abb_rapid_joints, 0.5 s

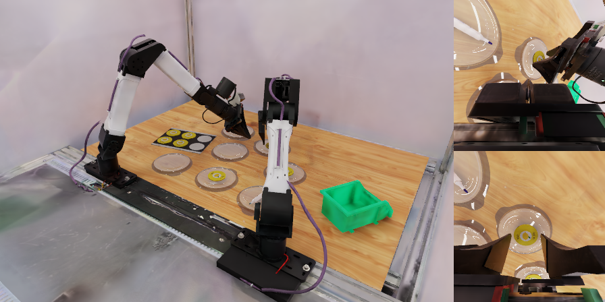R joints 28 145 129 -47 -2 -6, 498 -34 33, 37 25 -89, 57 -82 0, 71. L joints -25 114 66 8 9 -48, 435 44 60, 62 -47 -63, 8 -76 64, 0. Camera -532 -560 621, 71 51 -49, 59 -81 0
T_ROB_R: MoveAbsJ [27.9,145.1,128.9,-47.0,-2.2,-5.8], vmax, fine, tool0;
T_ROB_R: g_MoveTo 71.2;
T_ROB_L: MoveAbsJ [-25.1,113.8,66.5,7.9,9.2,-47.8], vmax, fine, tool0;
T_ROB_L: g_MoveTo 0.0;

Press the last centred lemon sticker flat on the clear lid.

T_ROB_R: MoveAbsJ [27.8,142.3,128.1,-46.7,-2.5,-5.8], vmax, fine, tool0;
T_ROB_R: g_MoveTo 65.2;
T_ROB_L: MoveAbsJ [-25.4,114.7,67.1,8.7,8.9,-48.3], vmax, fine, tool0;
